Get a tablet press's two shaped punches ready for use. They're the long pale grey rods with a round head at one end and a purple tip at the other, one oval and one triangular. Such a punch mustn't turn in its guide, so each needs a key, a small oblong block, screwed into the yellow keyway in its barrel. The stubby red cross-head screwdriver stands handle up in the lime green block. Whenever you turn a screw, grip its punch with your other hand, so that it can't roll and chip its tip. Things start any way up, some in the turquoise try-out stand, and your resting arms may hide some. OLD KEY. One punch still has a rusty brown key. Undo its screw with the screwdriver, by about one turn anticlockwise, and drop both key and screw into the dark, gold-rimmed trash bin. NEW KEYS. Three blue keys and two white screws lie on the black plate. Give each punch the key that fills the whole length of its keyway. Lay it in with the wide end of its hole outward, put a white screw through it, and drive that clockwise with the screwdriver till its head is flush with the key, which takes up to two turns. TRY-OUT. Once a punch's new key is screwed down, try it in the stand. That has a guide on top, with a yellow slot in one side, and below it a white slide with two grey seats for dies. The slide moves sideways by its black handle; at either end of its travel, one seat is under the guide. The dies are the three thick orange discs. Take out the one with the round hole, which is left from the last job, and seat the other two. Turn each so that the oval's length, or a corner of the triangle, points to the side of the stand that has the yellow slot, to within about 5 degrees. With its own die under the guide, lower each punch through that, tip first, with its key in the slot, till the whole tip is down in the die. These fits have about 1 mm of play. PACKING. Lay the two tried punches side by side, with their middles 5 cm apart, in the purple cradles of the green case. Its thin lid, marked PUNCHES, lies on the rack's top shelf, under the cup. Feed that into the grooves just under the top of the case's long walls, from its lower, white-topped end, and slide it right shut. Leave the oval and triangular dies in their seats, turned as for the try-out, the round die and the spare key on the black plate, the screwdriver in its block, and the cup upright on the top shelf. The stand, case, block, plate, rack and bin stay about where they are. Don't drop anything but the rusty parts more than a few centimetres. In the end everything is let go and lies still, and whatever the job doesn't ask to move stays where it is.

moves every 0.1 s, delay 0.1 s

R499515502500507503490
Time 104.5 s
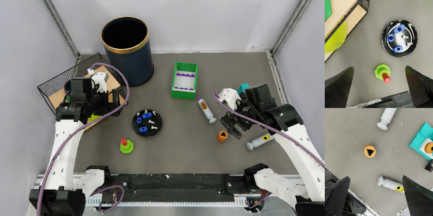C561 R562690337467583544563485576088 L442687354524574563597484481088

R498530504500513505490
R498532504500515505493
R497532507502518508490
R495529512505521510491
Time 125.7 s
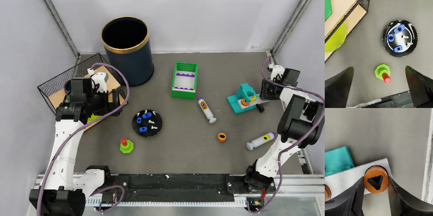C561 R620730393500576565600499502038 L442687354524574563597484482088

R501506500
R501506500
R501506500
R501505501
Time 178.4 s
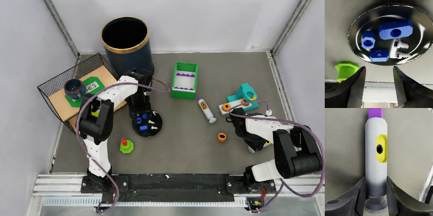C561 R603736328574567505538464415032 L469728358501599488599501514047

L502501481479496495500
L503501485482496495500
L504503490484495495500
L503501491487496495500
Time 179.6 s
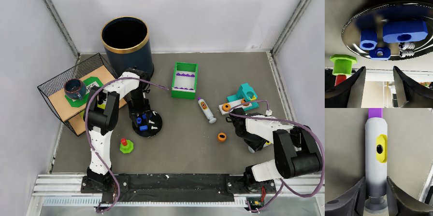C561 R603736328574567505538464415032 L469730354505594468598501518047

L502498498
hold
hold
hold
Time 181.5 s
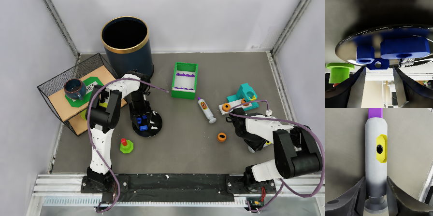C561 R603736328574567505538464415032 L470736355507594467598499518047

L497508499
L497508498
L497508498
L498507498
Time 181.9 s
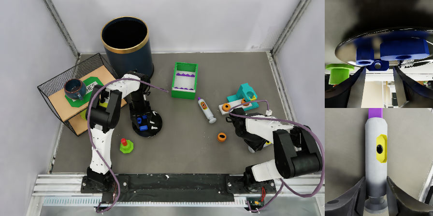C561 R603736328574567505538464415032 L470736354507594467598499518047

L498505499
L499502500
hold
hold
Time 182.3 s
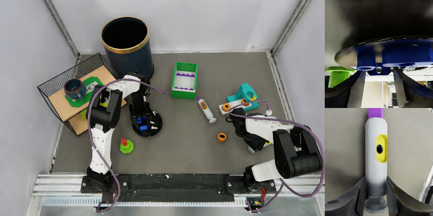C561 R603736328574567505538464415032 L469738354507594467598499518047

hold
hold
L499499500500500501460
L499499500500500501460
L499499500500500501463
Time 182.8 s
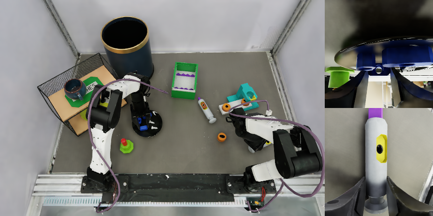C561 R603736328574567505538464415032 L469738354507594467598499518037

L500499500500500501464
L500499500500500501464
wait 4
R500485500500499500490
R499470500500498501490
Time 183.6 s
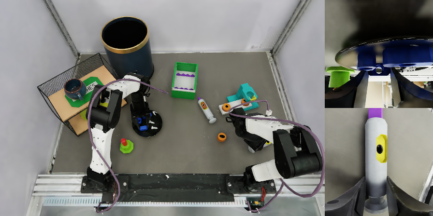C561 R603736328573568505538465415032 L469738354506594467598500518037

R499467500
R494462499498492504490
R488463497494485506490
R482468494492477509490
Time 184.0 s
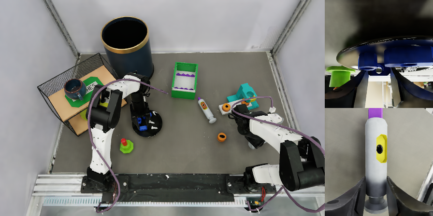C561 R601728331569571512542474413032 L469738354506594467598500518037

R477471496492472510490
R475477497491470509490
R475480498491469507490
R474481500492468506490
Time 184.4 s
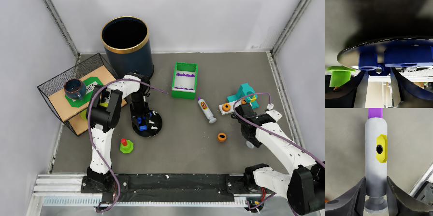C561 R594722331556579527564480425032 L469738354506594467598500518037

R473482501495467505490
R473482502496467504490
R472482503498467504490
R472483504498467503490
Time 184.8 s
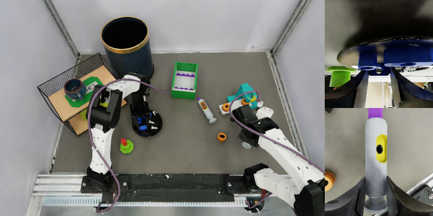C561 R585719331539583540585484450032 L469738354506594467598500518037

R472484505500467502490
R471484507501467501490
R470484509503467501490
R469485510504467500490
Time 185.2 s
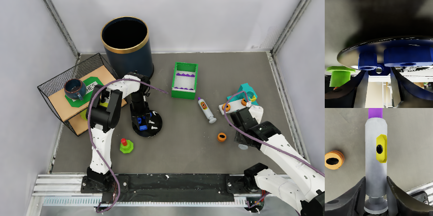C561 R578718331526584548595486473032 L469738354506594467598500518037

R469486510505467500490
R468487511506467499490
R468489511507467499490
R468491510508467498490
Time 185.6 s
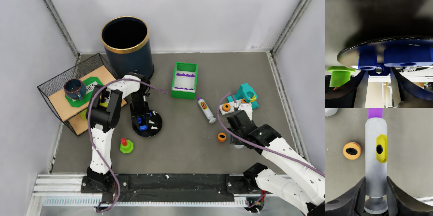C561 R570715332510582557599488500032 L469738354506594467598500518037

R469493509508467498490
R469495508508468497490
R468495509509468497490
R467494509510468496490
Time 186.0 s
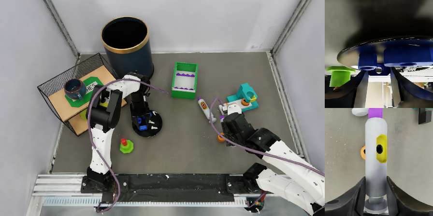C561 R563715333495579562595486527032 L469738354506594467598500518037

R466494509511467497490
R466493510512467497490
R465493510512468497490
R465493510513468497490
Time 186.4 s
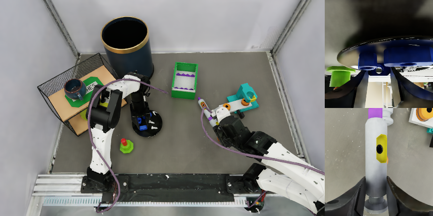C561 R555716334480575563584480550032 L469738354506594467598500518037

R463492510514467497490
R463493510514467498490
R463493510515467498490
R462492509516467498490
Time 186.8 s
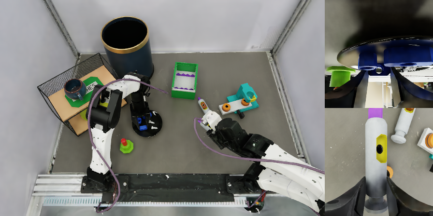C561 R548717336466570562567472569032 L469738354506594467598500518037

R461492509516467498490
R463491508515470499490 L500490499
R467490508514474501490 L500483499
R472489507513479502490 L500477499500501499490
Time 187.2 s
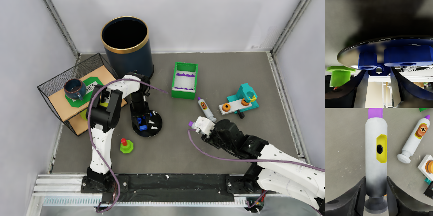C561 R542719337455568557547464580032 L469737354506594467598501518037

R475488506512482502490 L500476499
R477486506511484503490 L500476498
R480487505509487503490 L500479497
R480489504509487502490 L502480497502504497490
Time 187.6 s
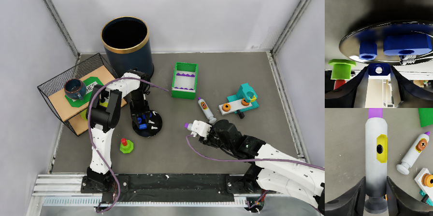C561 R539719337449565556538459583032 L469734354505594465598502518037

R480491504509487502490 L504480497503506495490
R479491504510485502490 L505480497503509493490
R478491504510484502490 L507480496504511491490
R477490504510484502490 L509480495504512490490
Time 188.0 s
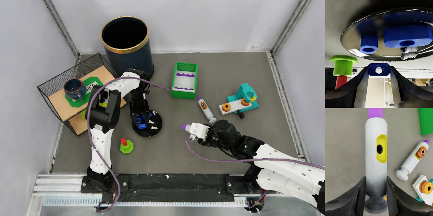C561 R537720337445564554530455584032 L469731354505594465599500514037

R479488505509487503490 L509482495503510491490
R482488504508490503490 L507485496503507493490
R485487504507492504490 L506487497502505495490
R487487503506494504490 L505488498503504496490
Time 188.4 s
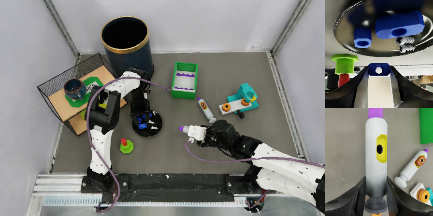C561 R535720338442563552525453585032 L470730353507594465600496509037

R487489503506494504490 L505488498503503496490
R488489503505495503490 L505489499503503496490
R489490502505495503490 L504490499502503496490
R492492501503496502490 L503493498501502497490
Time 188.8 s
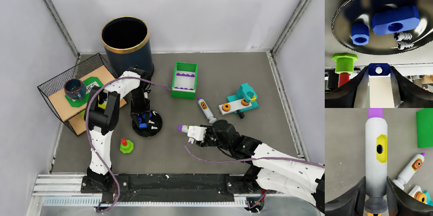C561 R533719338439560552523451584032 L470727353508594467600493506037

R495494501502498502490 L501498499
R497496501
R499497501
R500498501
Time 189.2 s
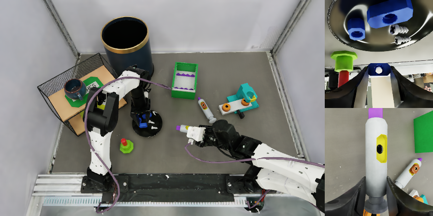C561 R531717339437558552521449583032 L471727353510594467600492505037

hold
hold
R493501501504493499490 L504499497501506496490
R486503501507486499490 L508497494502513492490
R480505502511479498490 L512495491503519488490
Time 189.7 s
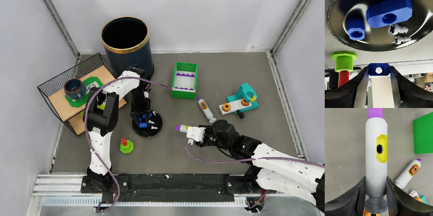C561 R530717339435557550518447583032 L471726352510594467599490502037

R478507501513476499490 L514493490504523486490
R478509501515474499490 L513493489504524484490
R478508501515474500490 L512494489504525484490
R478506502517474501490 L512495489504525484490
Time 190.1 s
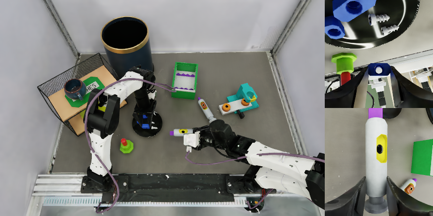C561 R523720338426555539497439579032 L475723349515593467595477479037

R478505502517473502490 L512495489504525483490
R479505501518473504490 L513495489505525483490
R479505500518473505490 L513495489505525483490
R479505499518473506490 L513495490506525482490
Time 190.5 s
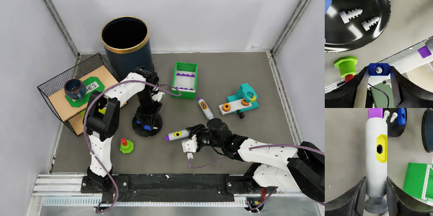C561 R517724340418550528479429567032 L479721346520592466583466457037

R479504497518472507490 L514495490506525482490
R480502497519472508490 L514495490506525482490
R481502496519472509490 L514495490506524482490
R482502495519472510490 L515496490506524482490
